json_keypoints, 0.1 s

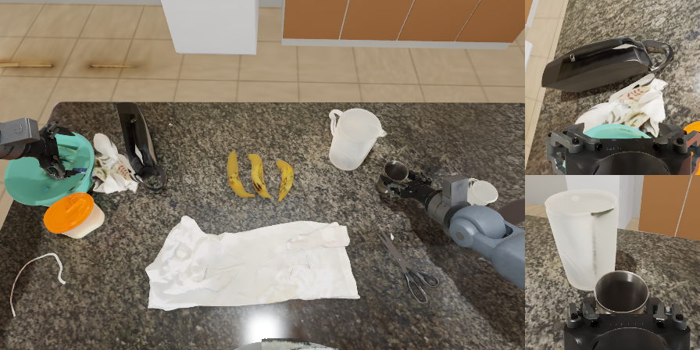R 561 -353 88, 77 26 -58, 31 -95 -1, 66. L 564 536 185, 43 -15 -89, -89 -22 -39, 103. Camera 109 31 889, 49 0 -87, 0 -100 0
{"right": {"points": [467.9, -384.0, 157.9, 547.4, -312.4, 88.6, 574.0, -394.0, 88.0]}, "left": {"points": [512.9, 553.8, 292.1, 509.4, 522.1, 161.2, 618.9, 549.3, 209.0]}}

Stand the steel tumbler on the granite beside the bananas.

{"right": {"points": [469.1, -382.6, 163.4, 551.3, -317.2, 95.2, 573.8, -385.4, 94.8]}, "left": {"points": [512.9, 553.5, 292.2, 509.2, 521.9, 161.1, 619.3, 549.1, 209.4]}}
